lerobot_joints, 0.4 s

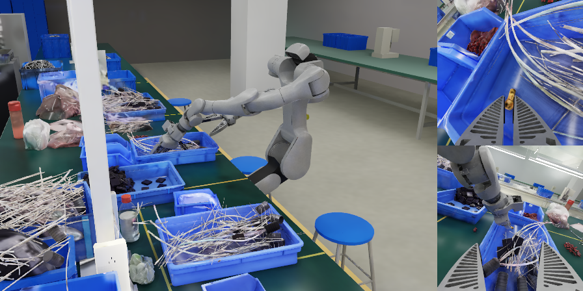R joints -155 7 5 -166 -21 -24 16, 359 -271 172, 92 -4 -39, 9 -95 30, 118. L joints 19 -19 83 -40 -35 44 -3, 651 -282 35, 56 -39 -73, -82 -37 -43, 17. Camera 1009 1682 821, -33 -88 -34, -94 35 0
{"right_j1.pos": -155.2, "right_j2.pos": 6.6, "right_j3.pos": 5.3, "right_j4.pos": -166.3, "right_j5.pos": -20.8, "right_j6.pos": -24.2, "right_j7.pos": 15.8, "right_grip.pos": 99, "left_j1.pos": 19.5, "left_j2.pos": -18.8, "left_j3.pos": 83.1, "left_j4.pos": -39.9, "left_j5.pos": -34.9, "left_j6.pos": 43.5, "left_j7.pos": -2.9, "left_grip.pos": 14}

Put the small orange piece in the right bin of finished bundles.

{"right_j1.pos": -155.2, "right_j2.pos": 6.6, "right_j3.pos": 5.3, "right_j4.pos": -166.3, "right_j5.pos": -20.8, "right_j6.pos": -24.2, "right_j7.pos": 15.8, "right_grip.pos": 99, "left_j1.pos": 19.6, "left_j2.pos": -19.4, "left_j3.pos": 83.3, "left_j4.pos": -38.7, "left_j5.pos": -34.8, "left_j6.pos": 42.9, "left_j7.pos": -3.2, "left_grip.pos": 10}
